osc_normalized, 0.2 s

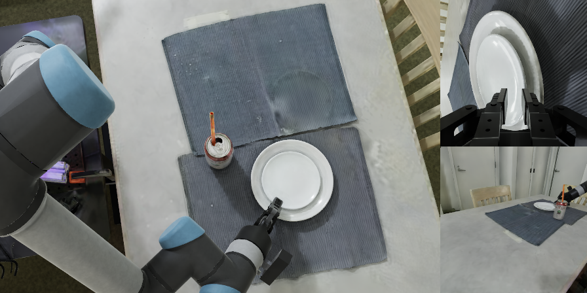R 580 -292 51, 55 56 -62, -44 -44 -79, 17. Camera 439 -363 1132, 4 21 -98, 98 -18 0

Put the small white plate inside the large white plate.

[-0.039, -0.038, 0.114, 0.000, 0.000, 0.000, 0.61]
